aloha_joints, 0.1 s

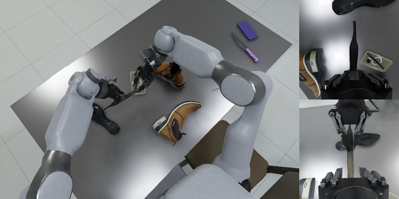R joints -99 -65 44 74 92 5 -71, 541 -154 229, 1 52 -85, 100 0 1, 39. L joints 112 79 -80 -70 94 -29 -59, 542 -91 216, 1 -45 -89, 100 1 0, 17. Camera 146 36 1104, 33 -22 -92, -56 -83 0
[1.962, 1.379, -1.405, -1.219, 1.641, -0.503, -1.021, 0.20, -1.723, -1.132, 0.772, 1.293, 1.597, 0.089, -1.241, 0.45]

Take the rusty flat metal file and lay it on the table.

[1.962, 1.379, -1.405, -1.219, 1.641, -0.503, -1.021, 0.00, -1.733, -1.137, 0.775, 1.305, 1.598, 0.093, -1.223, 0.44]
